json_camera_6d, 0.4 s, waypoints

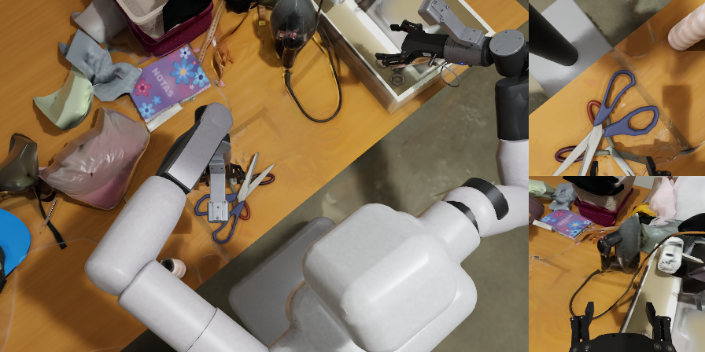R 277 -298 1090, -72 -25 65, 48 -86 20, 70. L -99 11 1178, -1 37 93, -100 4 -2, 65. Camera 1241, 0 -25 -97
{"right": {"position": [0.277, -0.298, 1.090], "rotation": [-0.510, -0.452, -0.732, 0.477, -0.857, 0.197], "gripper": 0.070}, "left": {"position": [-0.099, 0.011, 1.178], "rotation": [0.042, 0.928, -0.370, -0.999, 0.036, -0.022], "gripper": 0.065}}

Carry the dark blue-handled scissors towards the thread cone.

{"right": {"position": [0.277, -0.298, 1.090], "rotation": [-0.510, -0.452, -0.732, 0.477, -0.857, 0.197], "gripper": 0.070}, "left": {"position": [-0.049, -0.001, 1.202], "rotation": [-0.434, 0.867, -0.245, -0.901, -0.420, 0.106], "gripper": 0.064}}
